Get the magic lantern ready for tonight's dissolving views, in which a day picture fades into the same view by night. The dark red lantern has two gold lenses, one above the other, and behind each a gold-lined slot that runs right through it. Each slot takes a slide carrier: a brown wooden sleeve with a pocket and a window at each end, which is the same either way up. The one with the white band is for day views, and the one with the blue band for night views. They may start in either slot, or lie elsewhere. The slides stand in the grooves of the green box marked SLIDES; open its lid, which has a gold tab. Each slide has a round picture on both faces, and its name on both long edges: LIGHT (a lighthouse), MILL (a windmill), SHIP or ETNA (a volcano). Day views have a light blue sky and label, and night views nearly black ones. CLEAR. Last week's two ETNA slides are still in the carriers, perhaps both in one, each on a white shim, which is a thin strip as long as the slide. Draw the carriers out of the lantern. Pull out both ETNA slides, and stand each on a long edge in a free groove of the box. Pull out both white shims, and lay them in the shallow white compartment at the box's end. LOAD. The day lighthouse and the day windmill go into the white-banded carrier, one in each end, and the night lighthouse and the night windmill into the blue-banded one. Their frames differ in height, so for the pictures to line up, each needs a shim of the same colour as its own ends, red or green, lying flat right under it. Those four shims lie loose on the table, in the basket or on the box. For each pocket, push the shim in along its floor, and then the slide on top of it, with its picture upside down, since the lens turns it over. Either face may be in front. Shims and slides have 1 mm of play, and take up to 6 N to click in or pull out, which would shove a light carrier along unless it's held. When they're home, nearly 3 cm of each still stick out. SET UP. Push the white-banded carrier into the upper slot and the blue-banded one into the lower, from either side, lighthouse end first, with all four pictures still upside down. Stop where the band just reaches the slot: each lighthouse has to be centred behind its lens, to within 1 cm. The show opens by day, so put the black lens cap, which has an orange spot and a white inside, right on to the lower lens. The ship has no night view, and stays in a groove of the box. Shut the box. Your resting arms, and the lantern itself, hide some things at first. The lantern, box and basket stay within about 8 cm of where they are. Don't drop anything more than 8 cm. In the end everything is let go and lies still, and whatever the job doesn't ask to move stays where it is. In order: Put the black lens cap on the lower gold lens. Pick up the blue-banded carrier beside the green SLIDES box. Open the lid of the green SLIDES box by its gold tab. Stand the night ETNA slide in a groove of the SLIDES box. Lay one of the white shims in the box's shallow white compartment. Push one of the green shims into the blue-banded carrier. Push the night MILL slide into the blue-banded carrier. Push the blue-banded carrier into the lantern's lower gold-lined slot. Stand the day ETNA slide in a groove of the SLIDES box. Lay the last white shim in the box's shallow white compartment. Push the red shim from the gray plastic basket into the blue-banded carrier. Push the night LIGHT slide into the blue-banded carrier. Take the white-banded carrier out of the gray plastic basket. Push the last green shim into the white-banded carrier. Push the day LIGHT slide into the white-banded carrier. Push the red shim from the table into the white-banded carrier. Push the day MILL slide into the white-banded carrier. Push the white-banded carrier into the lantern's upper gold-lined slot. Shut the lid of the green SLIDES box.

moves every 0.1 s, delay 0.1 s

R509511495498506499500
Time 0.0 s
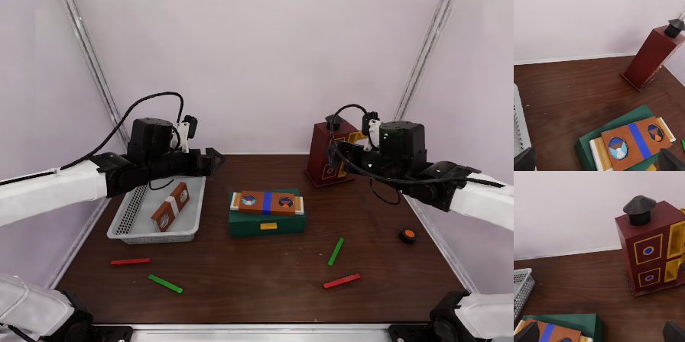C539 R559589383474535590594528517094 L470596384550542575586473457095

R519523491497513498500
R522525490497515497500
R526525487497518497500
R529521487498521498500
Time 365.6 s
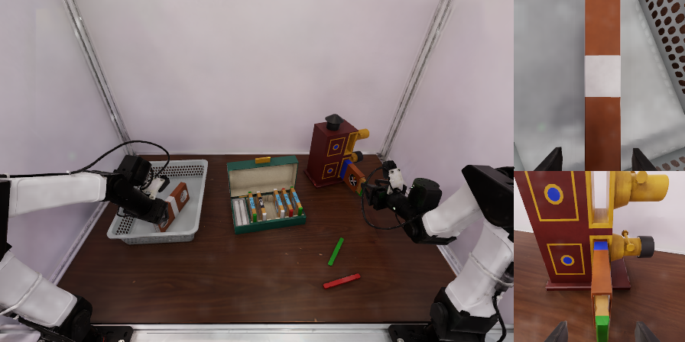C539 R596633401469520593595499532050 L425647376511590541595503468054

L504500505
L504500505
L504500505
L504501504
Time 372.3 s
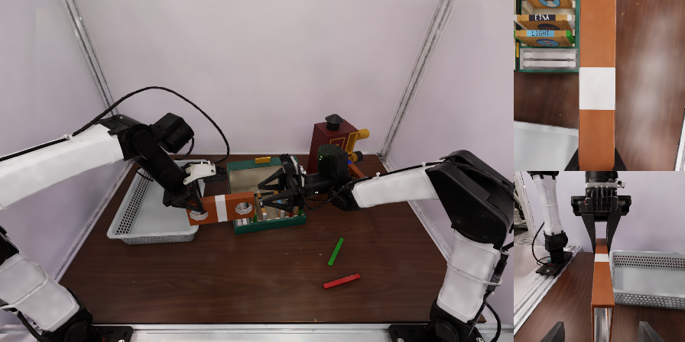C539 R503607360402508482482499598055 L466612354542590510518502402021

hold
hold
hold
R490499500500501500500
R480500501499503500500
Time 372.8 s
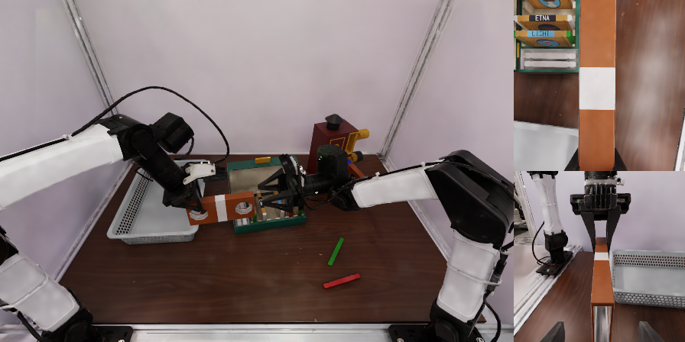C539 R503606360402508482482499598055 L466612354542590510518502402021

R481500500
R480502499
R483501500
R483498501
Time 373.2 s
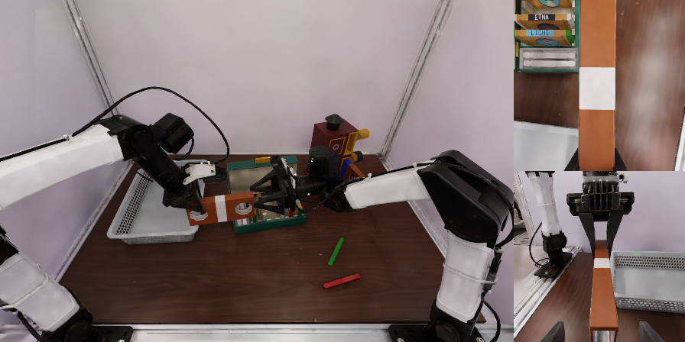C539 R497607359402508483483500598055 L465613354541591509518502402021

R487498501
R490498500
R491498500
R491499499
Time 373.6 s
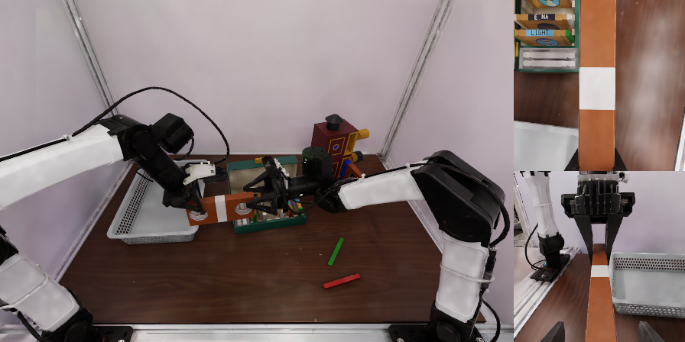C539 R493607359402508483483500599055 L465613354541591509518502402021

R490499498500500501500
R490499498
R490499499
R492498499
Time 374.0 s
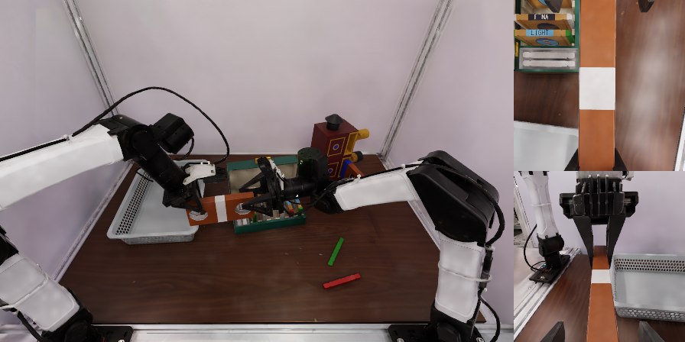C539 R490608358402508483483500598055 L465613354541591509518502402021

R495497499
R498497501
R499497501
R500497501
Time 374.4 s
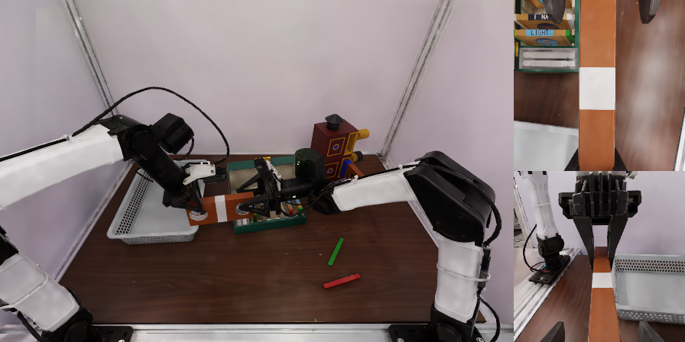C539 R489608358402508483483501599055 L465613354541591509518502402021

R500497501
R500497501
R500497501
R500497500
hold
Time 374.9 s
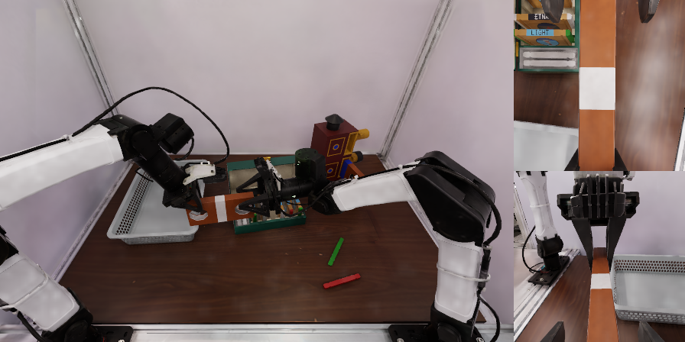C539 R489607358402508483483500599055 L465613354541591510518502402021

hold
R500500500500499500460
R500500500500499500460
R500500500500499500461
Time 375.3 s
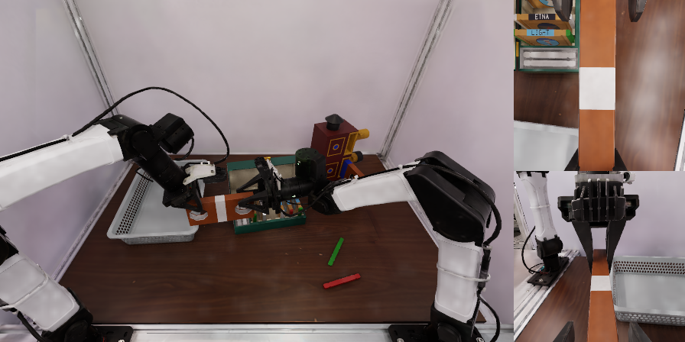C539 R489607358402507484484500599021 L465613354541591510517502402021

R500500500500499500480
R500500500500500500480
R500500500500500500480
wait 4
L500500500500500500521
L500499499500500500521
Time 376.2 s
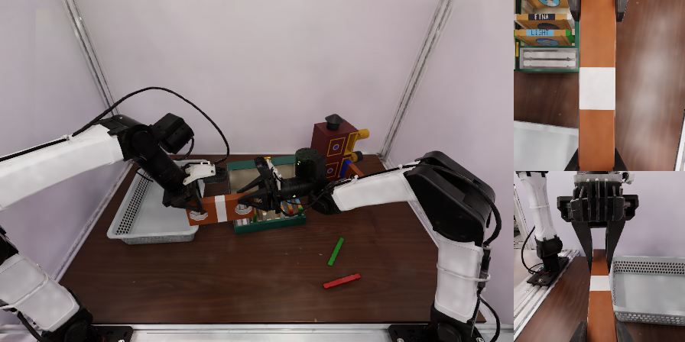C539 R489607358402507484484500599021 L465613354541591510517502402021

L491500496500502500520
L481501492499504501500
L467501489499504501500
L457499487499503501500
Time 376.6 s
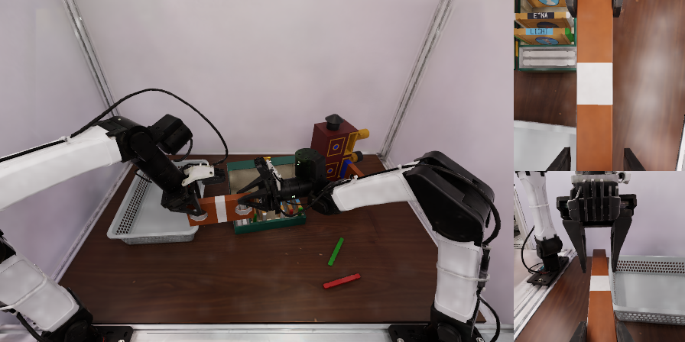C539 R489607358402508484484500599021 L463613354541590511516504401041

L458499485498503501500
L468500486497502500500
L479501488496501500500
R501495513499499498490 L503504488497496498500
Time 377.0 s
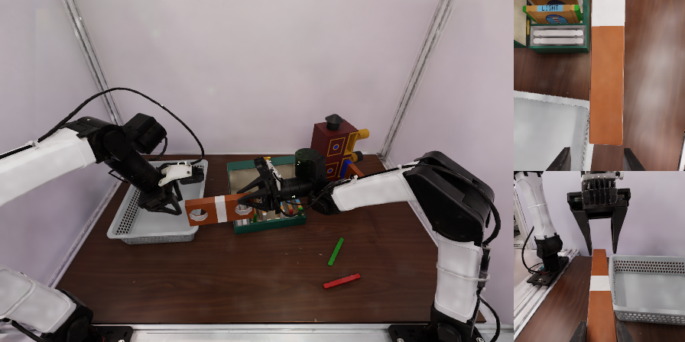C539 R489607358402508484484500599021 L451612353541590514519507402041

R501491526497498497490 L523505486498491497500
R502490530496497496490 L531503487499489496500
R505492534496497496490 L538500490500485495500
R506496533496498496490 L539500493501482494500
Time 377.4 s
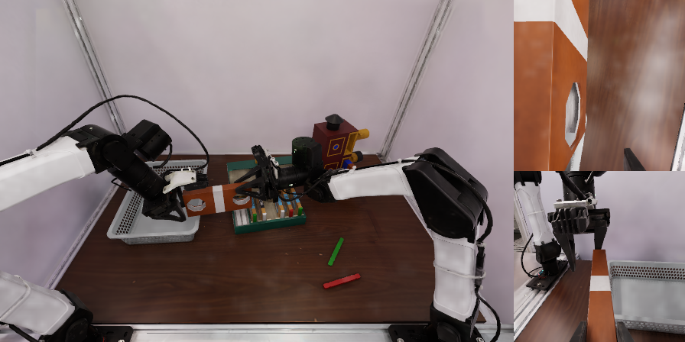C539 R488602364403508479479503598021 L457613350540590518526508404041

R502491540499502498490 L547502487500483493500
R500490536501505499490 L543501487499489492500
R497483541506510502490 L551500485498491488500
R496479540508510503490 L557499489499490486500
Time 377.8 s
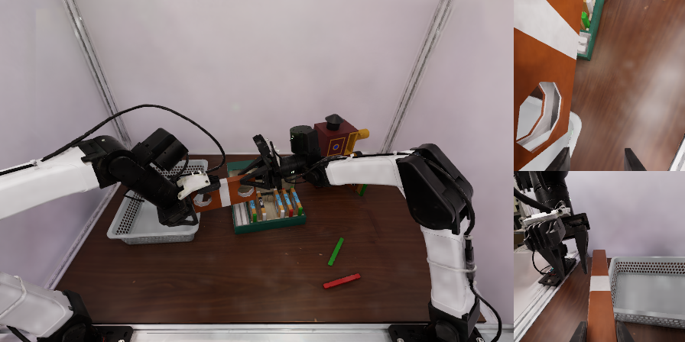C539 R489598374403508478478505597021 L468613346540588526537510408042

R499484536506506502490 L552505495499483490500
R501495527502504500490 L536507500499484494500
R504504518500503499490 L535509503500482495500
R505509509499502498490 L535508505501481495500
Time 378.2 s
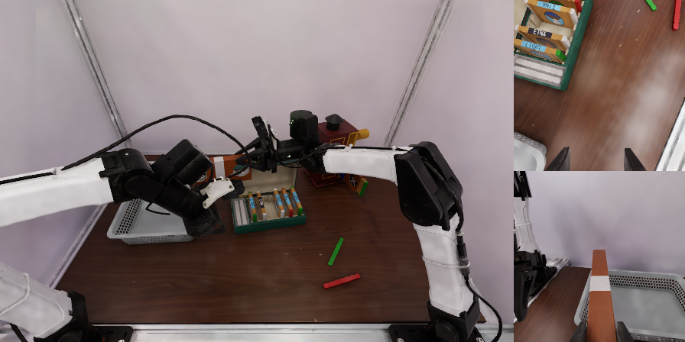C539 R488592381402506481481499598021 L481614341545585528546505411042

R503509505 L542510505502480495500
R502509504 L535508504501484495500
R502508504 L536505507502485495500
R502507504 L539501509503486493500
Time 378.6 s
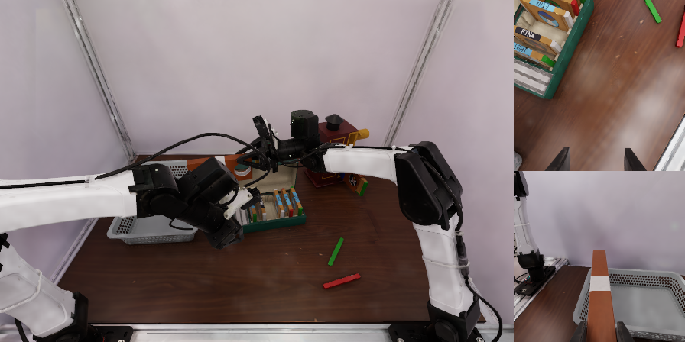C539 R488593381402507481481499598021 L491620339542585533556504417042

R502506504 L547504507504487494500
R502503503 L538504505503490495500
R501501502 L537507505503490496500
L537507509503489496500
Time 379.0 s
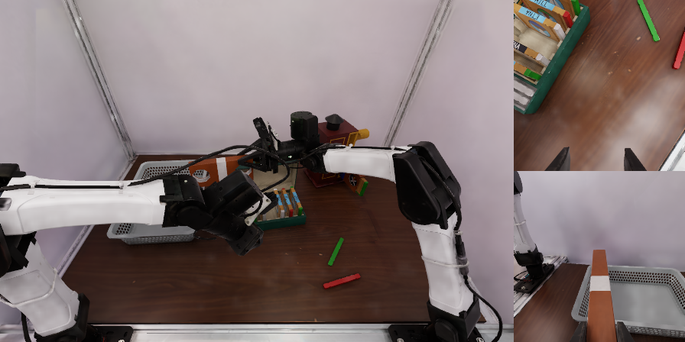C539 R488594382402507482482500598021 L502624338542583536562503421042

L544510510504489495500
L535508508503491496500
L533511506503491497495
L535510507503490497495
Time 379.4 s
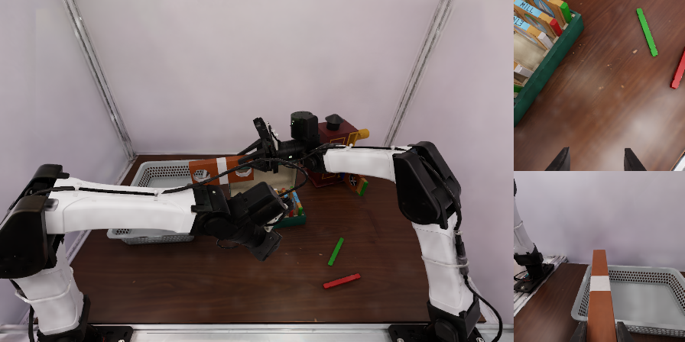C539 R488594382402508482482500598021 L511630339540583540567503426040

L543512509504489497500
L546518506503490498500
L543521505503489498500
L542519506503489498500
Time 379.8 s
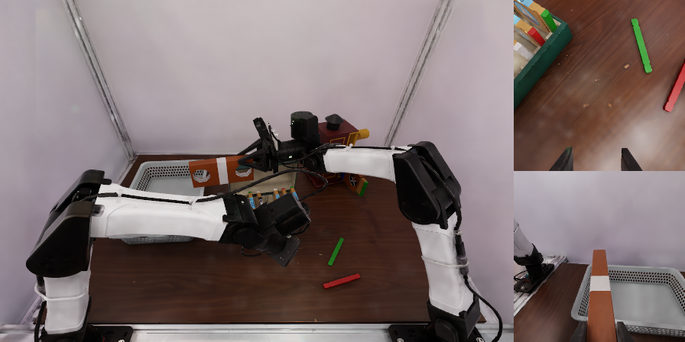C539 R488594382402508482482500598021 L525636340539581543571503430037

L529511506503491498500
L530511507504491498500
L530513506504491499500
L537516506504490499500
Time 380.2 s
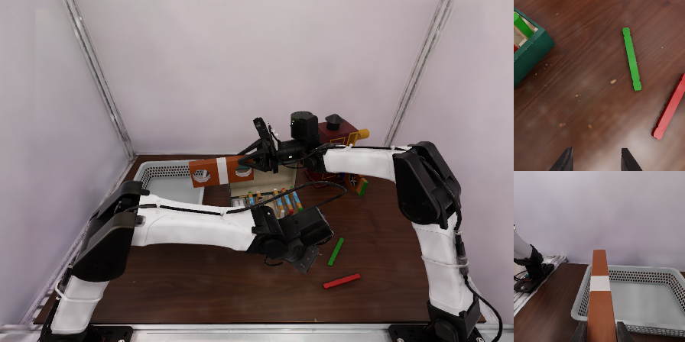C539 R488594382402508482482500598021 L536639340539579547576501435037

L526518503503492501500
L518518502502493503500
L513514504502493503500
L517508506503493501500
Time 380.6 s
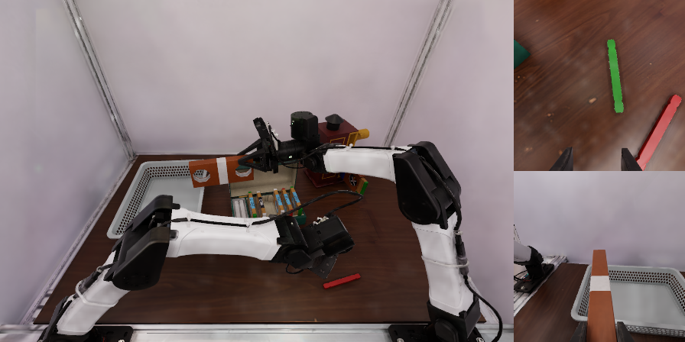C539 R488594382402508482482500598021 L545645340538579549578501438037

L514510505503493501500
L509512502502494503500
L506512502502495503500
L504510502502495503500
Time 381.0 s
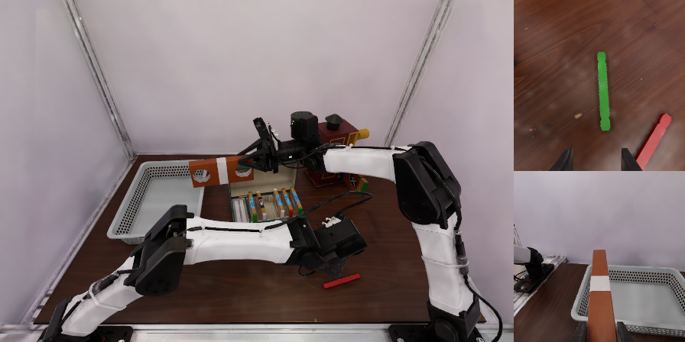C539 R488594382402508482482500598021 L551646341538577550580499440037

L503509503502496503500
L503508503502496503500
L504508502503496503500
L501509502503496503500
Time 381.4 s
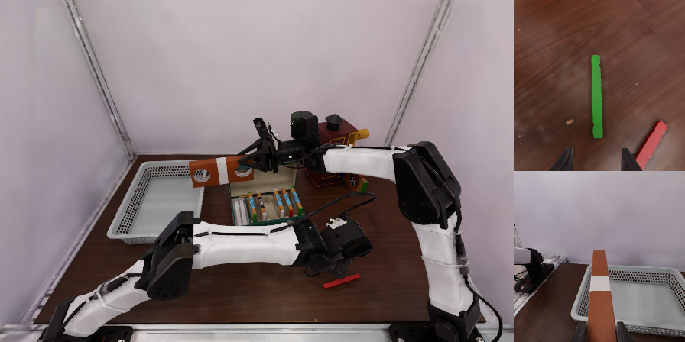C539 R488594382402508482482500598021 L554647341538577551581499441037

L498508501502496503500
L495508501502497504500
L496505503502497503500
L496505503502497503500
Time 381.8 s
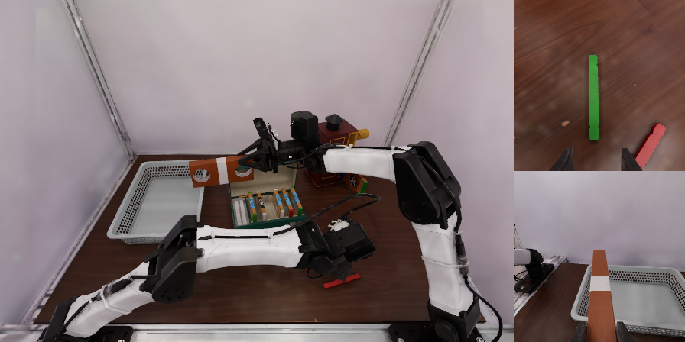C539 R488594382402508482482500598021 L554648341538577551581499442037

L497505503502497503500
L496506502502497503500
L496505501502498502500
L497503500
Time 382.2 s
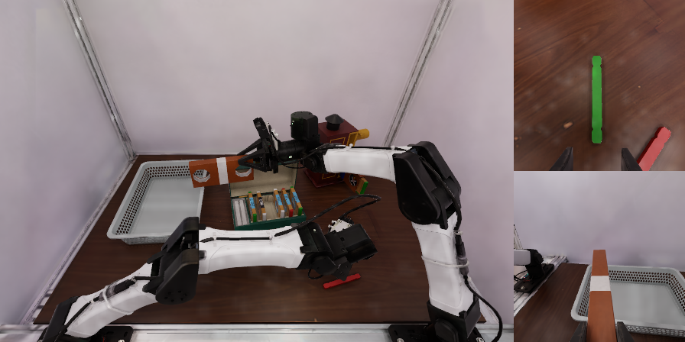C539 R488594382402508482482500598021 L554649342535577553583502444037

hold
hold
hold
hold
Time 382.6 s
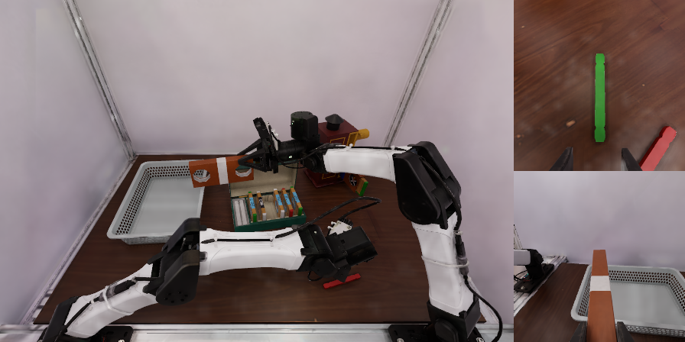C539 R488594382402508482482500598021 L553650341533577554583503444037

L506505504
L510509508
L512511510
L512516510
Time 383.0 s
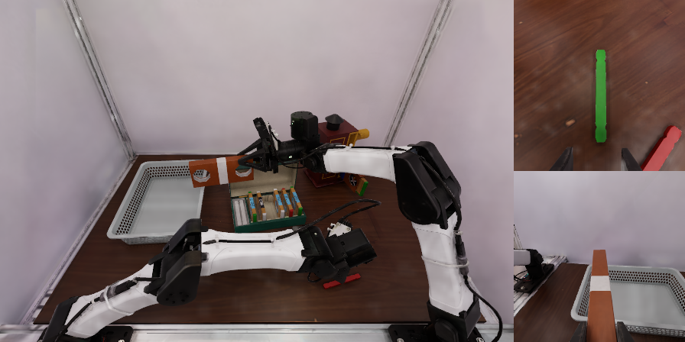C539 R488594382402508482482500598021 L554652342534577554583503444037

L510516507500501498500
L509512508
L508507508500501497500
L506507508
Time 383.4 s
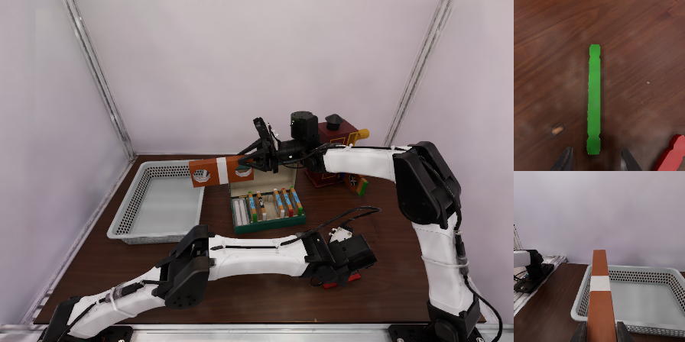C539 R488594382402507482482500598021 L556657342534577554583503444037

L504508507
L502511507
L499515506499501501500
L500512507
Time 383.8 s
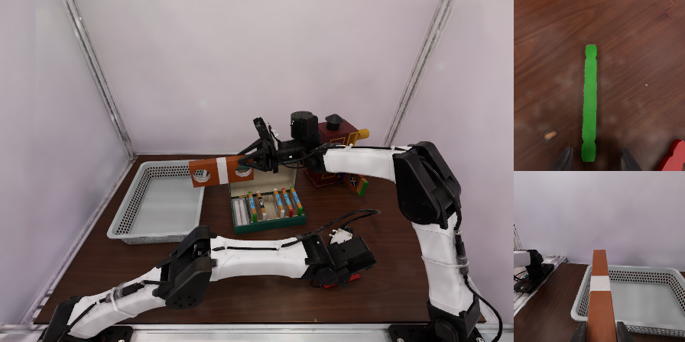C539 R488594382402507482482500598021 L556659342535576554583502444037

L501507507
L501507507
L500507507
L500507506
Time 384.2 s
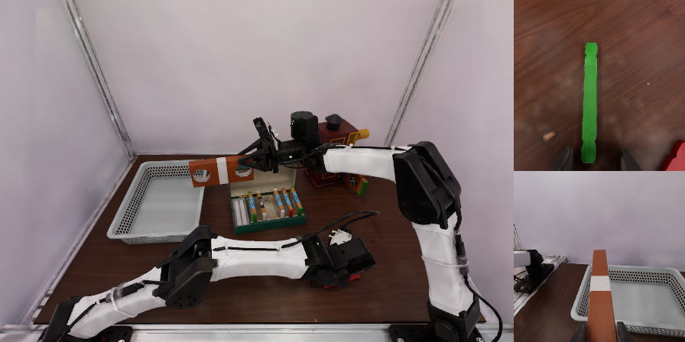C539 R488594382402507482482500598021 L557659342535576555583502444037

L500508506
L500508506
L500507506
L500506503
L501502500
L501502498
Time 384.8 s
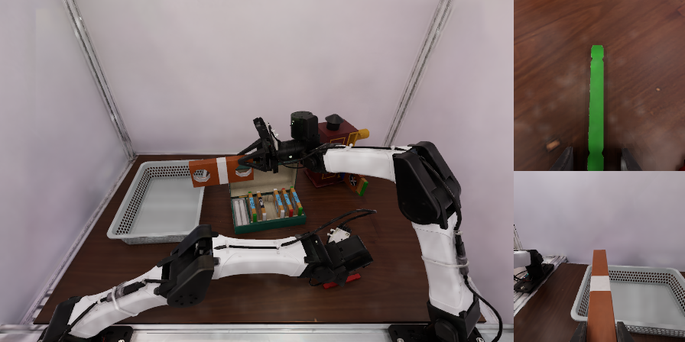C539 R488594382402507482482500598021 L556660344535576555583502444037

L501502497
L501502498
L501502498
L500502498
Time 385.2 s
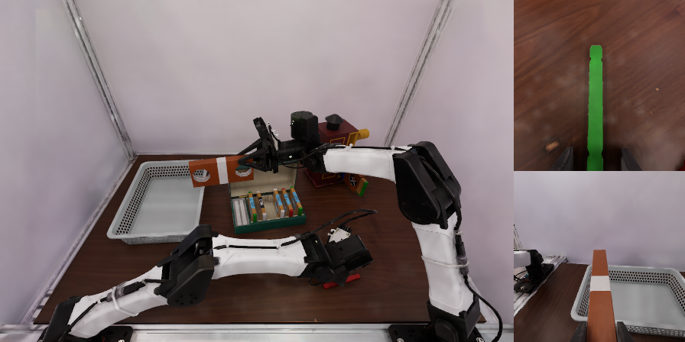C539 R488594382402507482482500598021 L557660344535576554583502444037

L500502498
L499502498
L499502498
L499502498
L499502499
L499502499
L499502499
L499502499
L499502499
L499502499
L499502499
L499502499500500501463
L499501499500500501463
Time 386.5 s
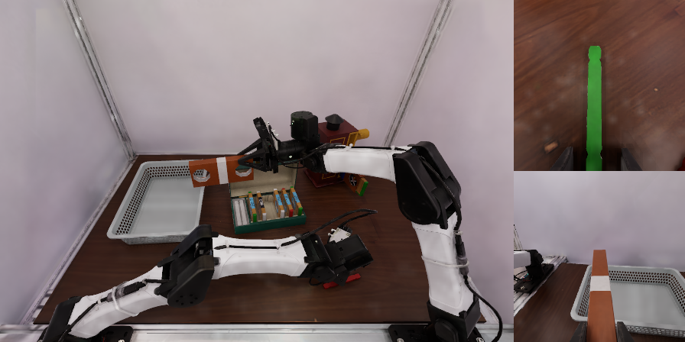C539 R488594382402507482482500598021 L557660344535576554583502444019

L499502499499500501481
L499501499499500501490
L499501499500500501490
L499501499500500501490
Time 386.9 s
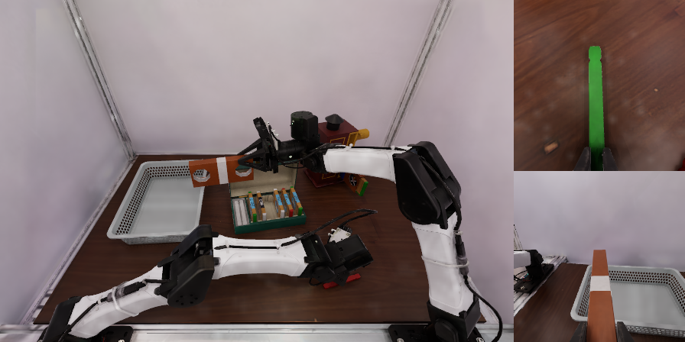C539 R488594382402507482482500598021 L557660344535576555583502444011

L499486498499501501490
L499471498499502502490
L499468498
L486464501502504500490
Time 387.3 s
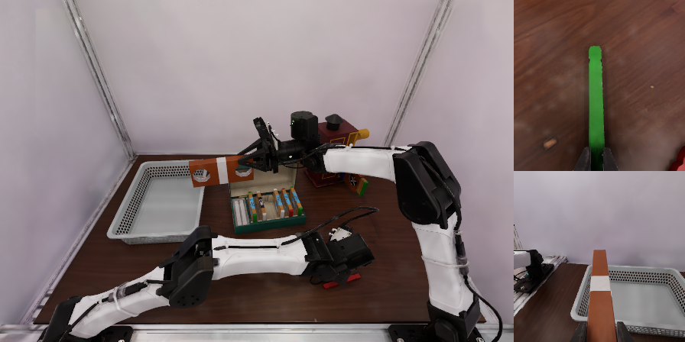C539 R488594382402507482482500598021 L557658343535579551581502442011

L472463505504505498490
L466460507505506496490
L500500500500500500490
L500500500500500500490
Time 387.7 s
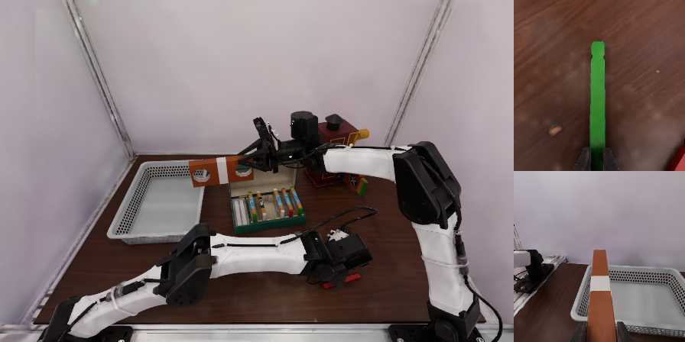C539 R488594382402507482482500598021 L551660341532581549580505440011

L512501502
L506501502
L496501501
L496500501
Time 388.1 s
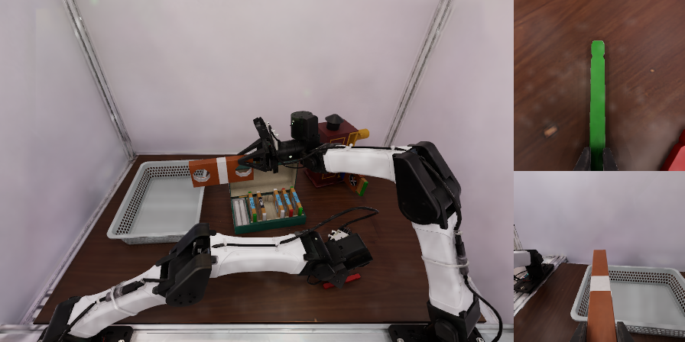C539 R488594382402507482482500598021 L555660341534581548579503439011

L496500501
L491490500501499503490
L487479499500499504490
L487466499501499503490
L489452499501499501490
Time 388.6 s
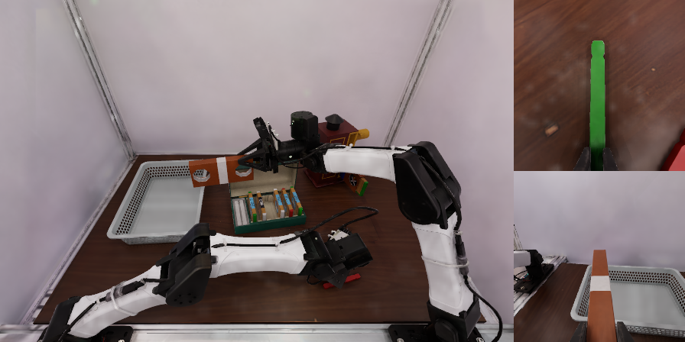C539 R488594382402507482482500598021 L554660341532582548579505439011

L488445498
L487438497502499496490
L487433497503498493490
L489427498504498489490
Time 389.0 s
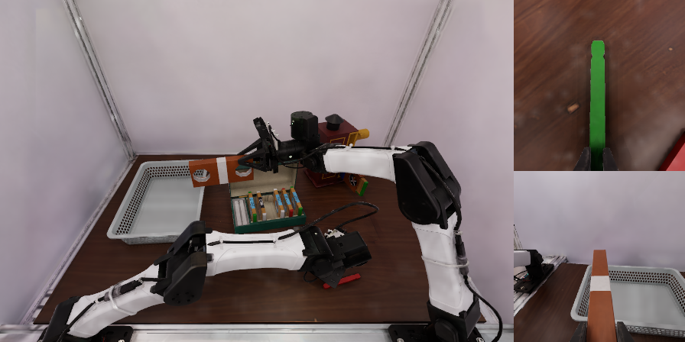C539 R488594382402507482482500598021 L546657340524585546579511439011

L488426497504498487490
L484429494505499486490
L479435493505501486490
L476439493505503487490
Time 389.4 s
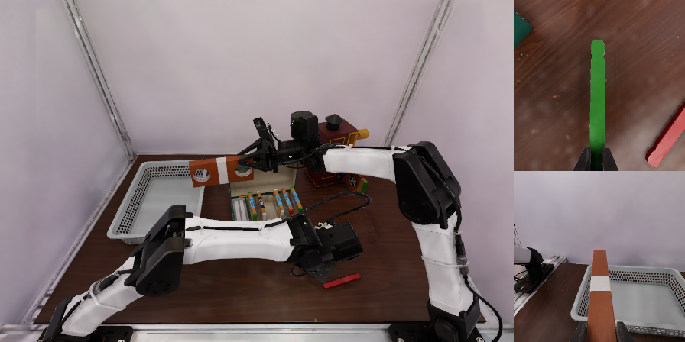C539 R488594382402507482482500598021 L537648337523586546579512440011

L485443496505503486490
L486444505505506486490
L484447512504509487490
L475449516504512489490
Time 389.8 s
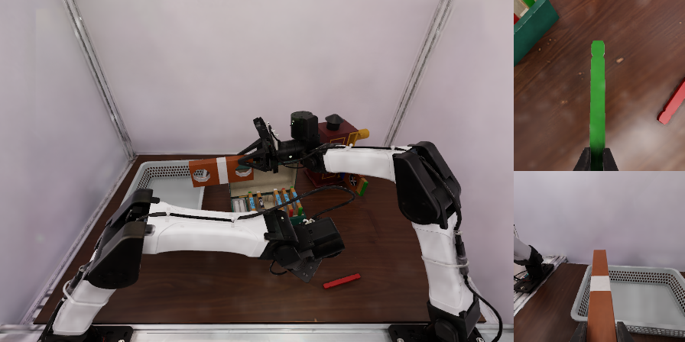C539 R488594382402507482482500598021 L527642334526586544576510436011

L483450519505510489490
L483447522506512488490
L483449521506514488490
L474452519505517489490
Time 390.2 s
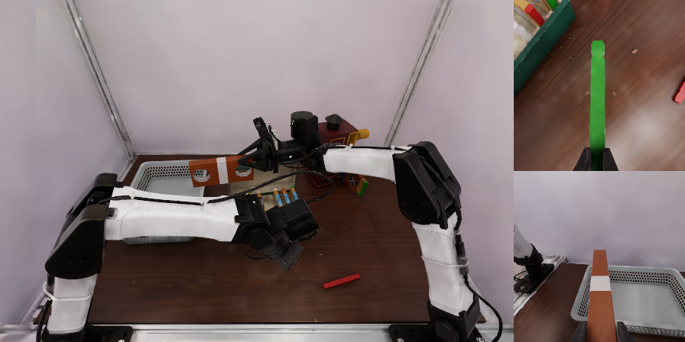C539 R488594382402507482482500598021 L517636338530587540570508430011

L483454518506514489490
L484452518506515488490
L483453517506516489490
L474456517506518491490
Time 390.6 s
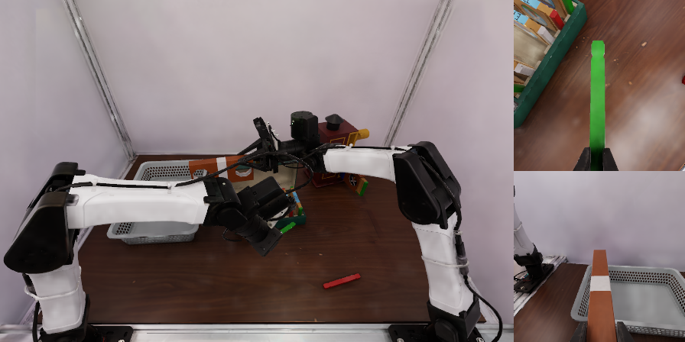C539 R488594382402507482482500598021 L508630342536587534562505422011

L480458517506514491490
L478458515507515491490
L475461512506517492490
L467462513505519494490
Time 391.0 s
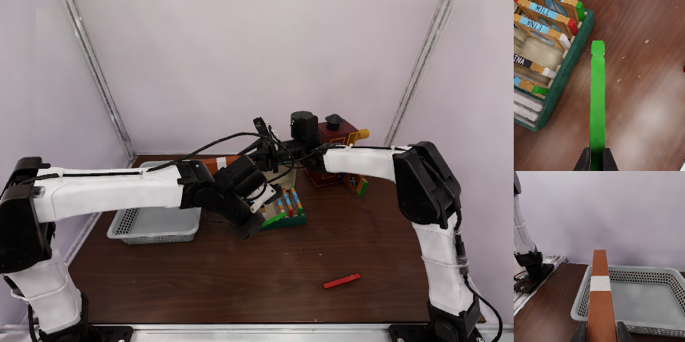C539 R488594382402507482482500598021 L500624347542586529553503415011

L474464513506515494490
L474463511507517493490
L473464508506519494490
L467462510506520494490
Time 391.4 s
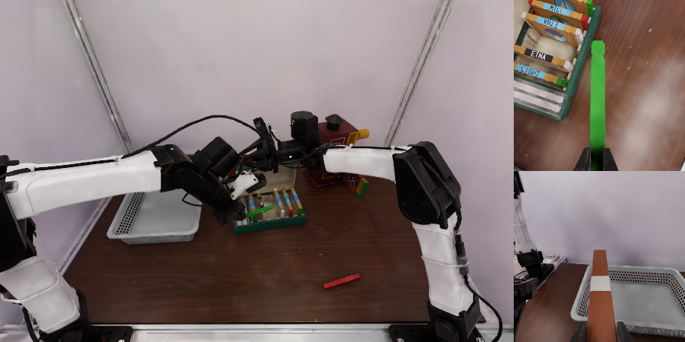C539 R488594382402507482482500598021 L491619352545586523543502410011

L473465510507516494490
R514498497501501500490 L474463510507517493490
R528495494501503501490 L475460509508520492490
R541493490502504501490 L469457513508521491490
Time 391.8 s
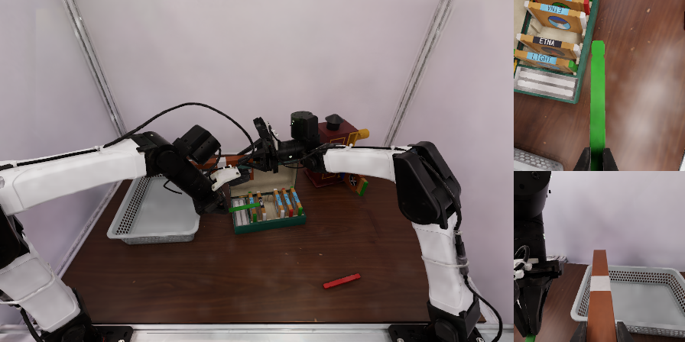C539 R490596382402508483483501598021 L480617355547587515532499405011

R537487491503503502490 L475461512509517492490
R538477488506503503490 L474470509509519493490
R538478482506502503490 L474478507508521493490
R545488476504502502490 L467483510508522493490
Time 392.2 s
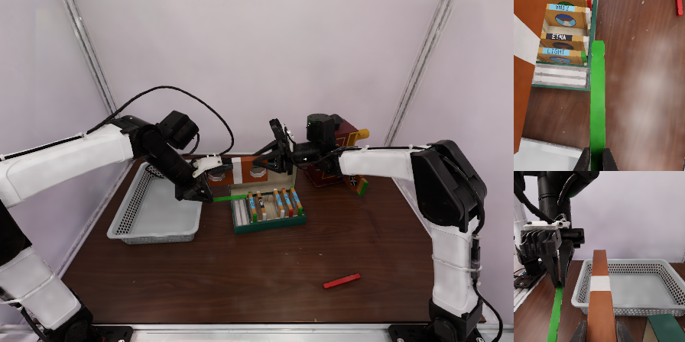C539 R501595382401508489489500599021 L470613360550586509520498402011

R535491481503501502490 L475484511508517494490
R535492480504501502490 L486488507508516494490
R535496477503501501490 L495491502507514495490
R541501470502501500490 L495491503507513494490
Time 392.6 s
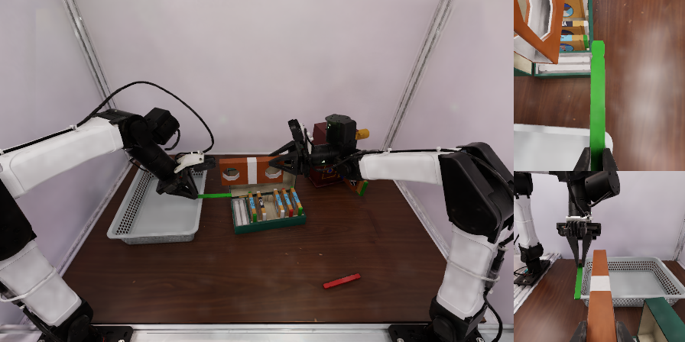C539 R511594378400508494494500600021 L461613363552586503509498400011

R542500470502502501490 L501489506507508494490
R538499472503502501490 L508487507507505494490
R531503474 L515485506507504494490
R524505477501500500490 L517484507508503494490
